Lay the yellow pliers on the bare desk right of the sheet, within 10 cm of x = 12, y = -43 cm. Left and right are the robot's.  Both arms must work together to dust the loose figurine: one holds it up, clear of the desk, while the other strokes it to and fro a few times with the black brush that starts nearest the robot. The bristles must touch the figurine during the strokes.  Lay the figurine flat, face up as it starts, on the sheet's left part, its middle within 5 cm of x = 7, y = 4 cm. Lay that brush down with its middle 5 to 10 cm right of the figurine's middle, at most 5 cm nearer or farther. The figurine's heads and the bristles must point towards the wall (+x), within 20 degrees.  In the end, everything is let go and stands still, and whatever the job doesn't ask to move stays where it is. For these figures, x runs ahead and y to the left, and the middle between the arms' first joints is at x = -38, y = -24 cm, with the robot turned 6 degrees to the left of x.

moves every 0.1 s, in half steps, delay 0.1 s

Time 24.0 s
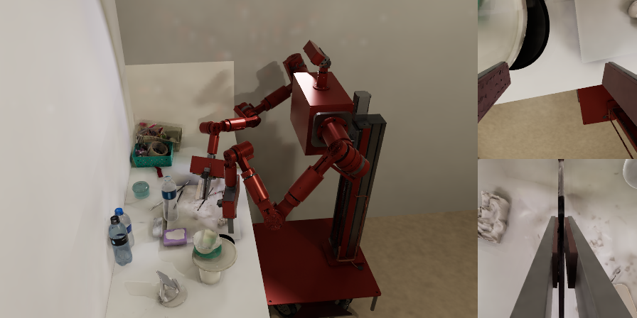C534 R461795614485579441407509535004e514752709 L492782560503600499516501599078e527752534

R520472516476536461498 L482512589500532502500
R527474515471540455498 L476524590502532502511e480486534
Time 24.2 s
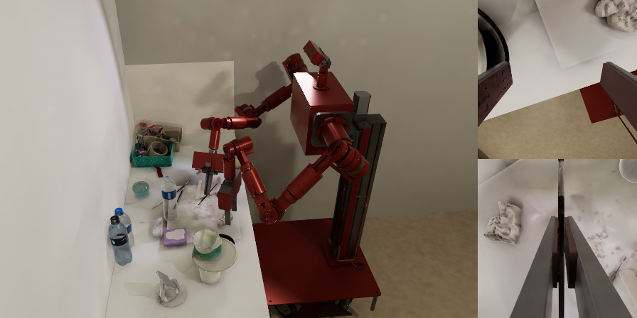C534 R463791616487576437413522544004e516755711 L490783571502600499529501596076e524751539

R533474516469542450498 L472536596502532500511e480486538
R534478518469544450498 L476536578500526502511
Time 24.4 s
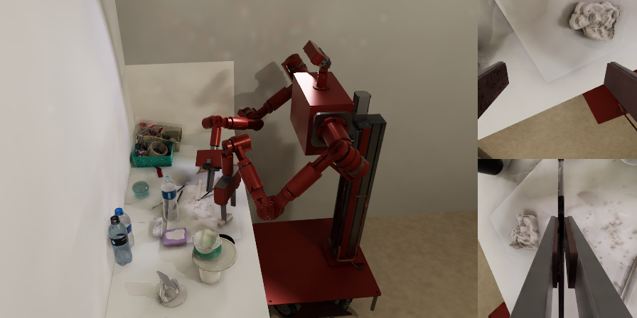C534 R466788618490571430427543554004e519760713 L487786581501600499541500591085e522750543

R537478516467544450498 L481536560500522502508
R540480518467544450498 L487542549500512500500
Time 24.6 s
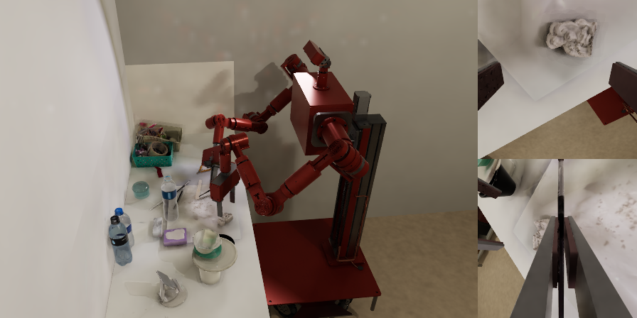C534 R470785619490564424447562558004e525766715 L484790589501600499550500587092e521749547

R540480518469544450498e566550523 L490546541
R540480516469544450498e568546523 L493536527
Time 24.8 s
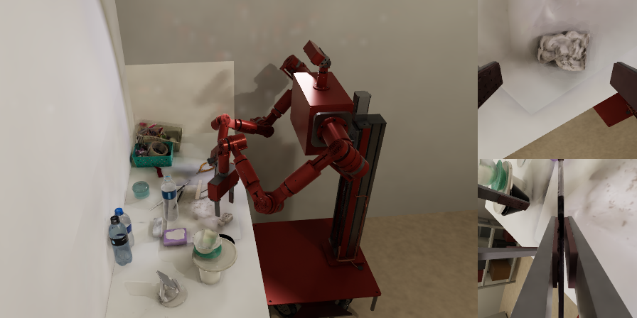C534 R474782622488556418471577557004e533771716 L483794594500600499552501585093e520749550

R538480518469544450498 L496524516
R538480518469544450498 L499512506
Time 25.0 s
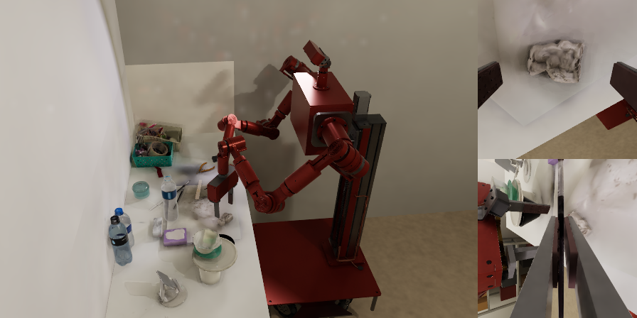C534 R478780624483549415497586550004e541776718 L482798596500600499552501585093e521750552

R538480516469544450498
R535482514472538457498e580520509
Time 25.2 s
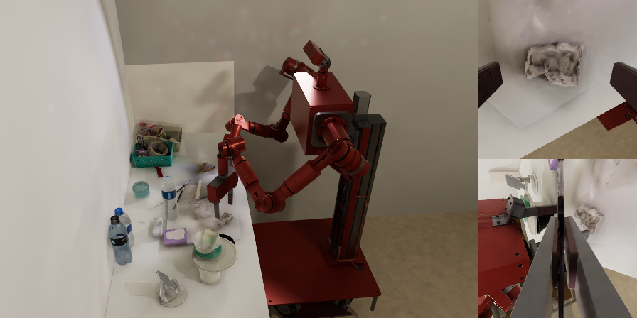C534 R482778626477543413522590538004e552779717 L482799597500600499552501585093e521751552

R531484511476532463498e565516517
R521492508484520476498
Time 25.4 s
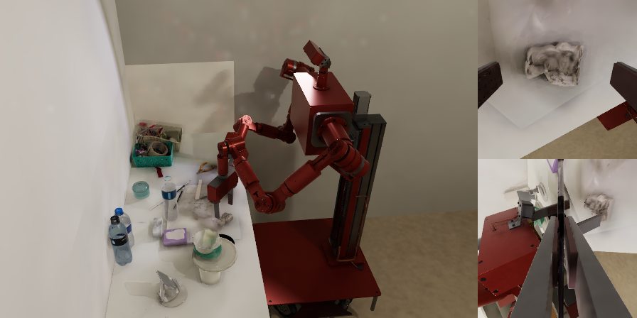C534 R485776628470538412541588524004e561781717 L482799597500600499552501585093e521751552

R514496503491512487498
R506496501497506494498e504506515
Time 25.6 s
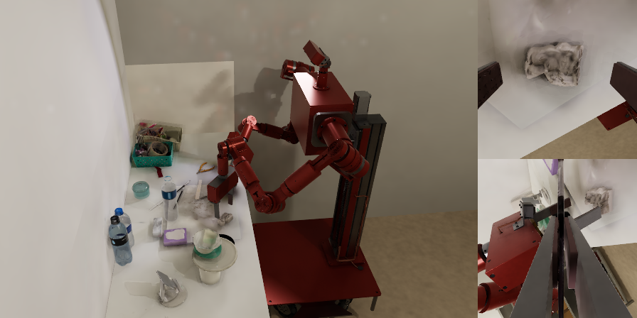C534 R487775629468536413548586517004e566781718 L482799597500600499552501585093e521751552

Re490508519 Le503506506
Le503506506
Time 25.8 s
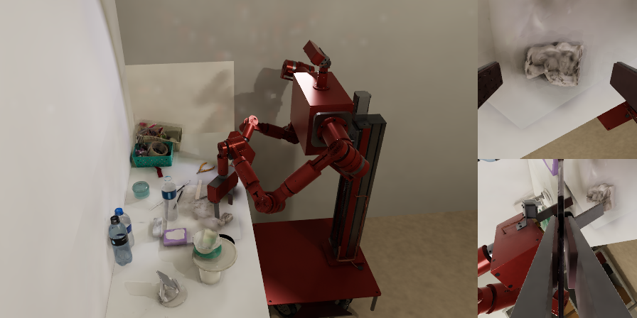C534 R487775629467536413551585515004e566782718 L482799597500600499552501585093e521751552

hold
hold
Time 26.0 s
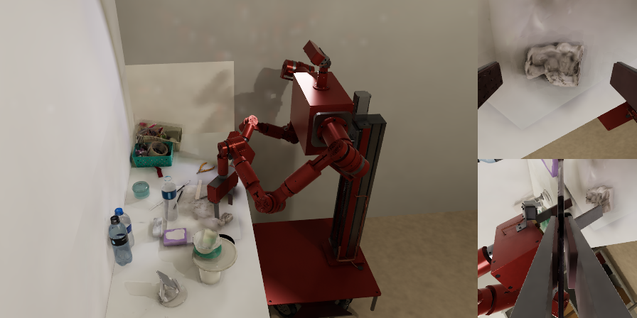C534 R487775629466536413551585516004e566782719 L482799597500600499552501585093e521751553

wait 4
L500508498500504500500
L500516496502508500500
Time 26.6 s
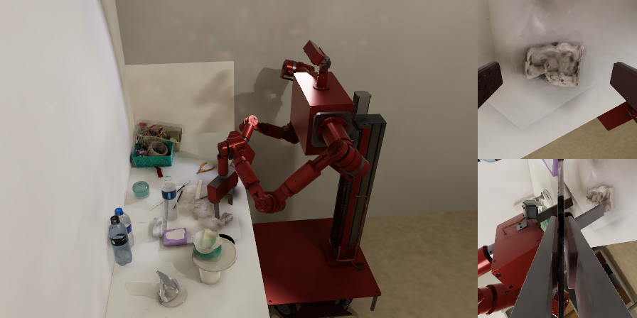C534 R487775629467536413551585515004e566782719 L482799597500600499553501585093e522752553

L503528494502510500500
L503540492500510500500
